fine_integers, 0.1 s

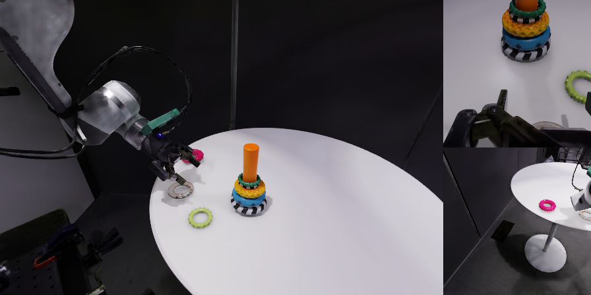R 515 -13 78, 36 -74 -56, -90 -43 -1, 88. Camera 252 -417 428, 60 64 -48, 72 -69 -2
51472,-1259,7811,20342,-12977,10851,8840

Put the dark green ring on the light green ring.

53613,-3936,9150,20121,-13216,10442,8840
